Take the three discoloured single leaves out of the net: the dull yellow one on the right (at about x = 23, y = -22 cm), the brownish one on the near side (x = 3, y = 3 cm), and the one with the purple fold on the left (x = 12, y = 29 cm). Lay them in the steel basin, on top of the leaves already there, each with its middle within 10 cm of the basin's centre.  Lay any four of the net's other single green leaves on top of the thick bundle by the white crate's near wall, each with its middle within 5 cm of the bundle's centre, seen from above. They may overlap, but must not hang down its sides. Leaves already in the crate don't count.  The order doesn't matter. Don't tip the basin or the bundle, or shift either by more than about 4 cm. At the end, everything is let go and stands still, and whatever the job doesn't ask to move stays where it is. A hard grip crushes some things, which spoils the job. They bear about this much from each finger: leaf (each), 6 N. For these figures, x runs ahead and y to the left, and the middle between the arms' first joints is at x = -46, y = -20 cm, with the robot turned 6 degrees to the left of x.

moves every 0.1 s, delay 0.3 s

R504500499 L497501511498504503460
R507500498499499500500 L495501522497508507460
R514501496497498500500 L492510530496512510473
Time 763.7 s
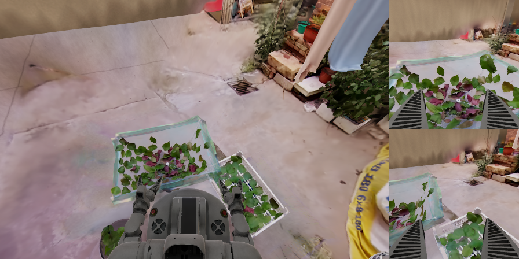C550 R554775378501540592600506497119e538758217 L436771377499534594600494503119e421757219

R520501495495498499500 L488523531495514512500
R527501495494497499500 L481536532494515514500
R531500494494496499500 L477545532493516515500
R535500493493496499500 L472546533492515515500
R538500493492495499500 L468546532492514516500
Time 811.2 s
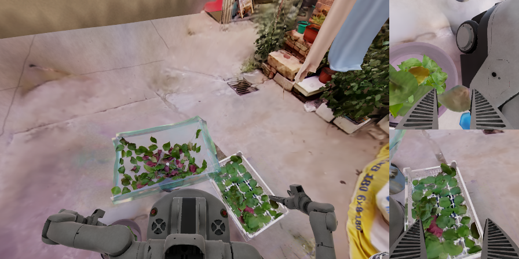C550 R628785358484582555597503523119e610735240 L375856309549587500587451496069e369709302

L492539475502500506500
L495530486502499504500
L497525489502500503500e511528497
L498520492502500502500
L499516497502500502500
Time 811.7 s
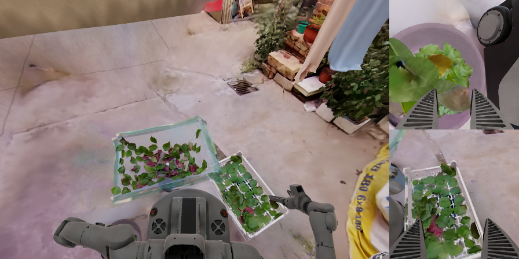C550 R628785358484582555597503523119e610735240 L370878300540591508592460496069e375728301

L500509498
L499504499
L499501501
L499501502
L499501502
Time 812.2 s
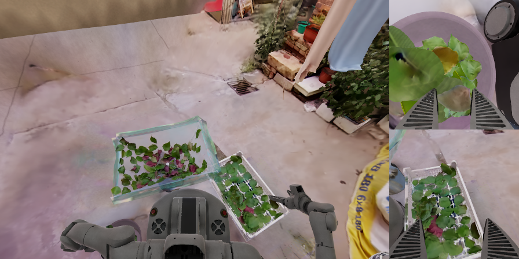C550 R628785358484582555597503523119e610735240 L370883298538592509592462495069e377735300

L498501502
hold
hold
hold
hold
L500500500500500500513
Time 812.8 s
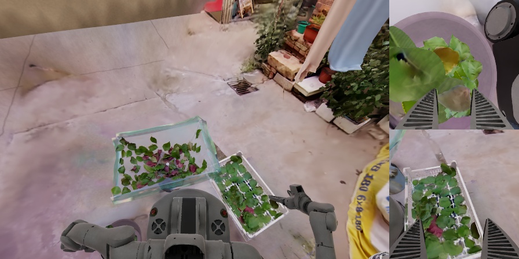C550 R628785358484582555597503523119e610735240 L369884298538592510593463495069e377735300

L500499500500500500513
L500499500500500500507
hold
L499495500
L499490500
L493483506499498500500
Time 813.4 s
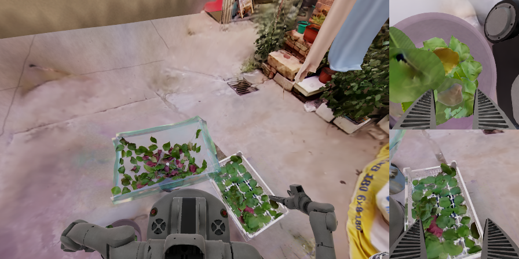C550 R628785358484582555597503523119e610735240 L369884299538592510593463495080e377734300

L488478511498497501500
L480473519496496501500
L475469529496495501500
L470463537496495502500
L468458542496495503500
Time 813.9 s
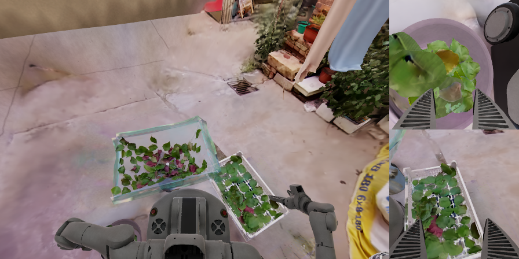C550 R628785358484582555597503523119e610735240 L365875301537593507593463499080e374725302

L470454548498495503500
L473452548498496502500
L476450548499496502471
L478450547499497503471
L483448548500497503488
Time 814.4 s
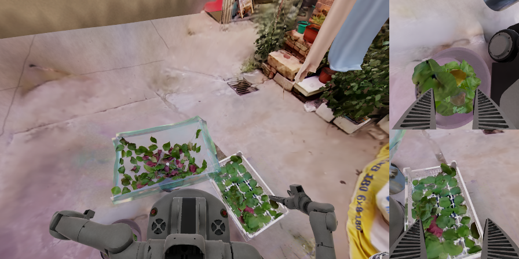C550 R628785358484582555597503523119e610735240 L349853321532595503594468509072e373710309

L486447548500498503500
L491445549501499503500
L493446548502499504500e503465507
L498445549503499504500e502463503
L502446549503500503500
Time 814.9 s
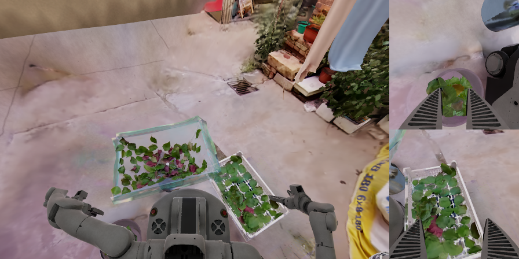C550 R628785358484582555597503523119e610735240 L342830341527596502595473513050e374697315

L507447550503501504500
L509449548503501505500
L516452549504502506500e505467498
L520455550504502506500e507469499
L528462549504502506500
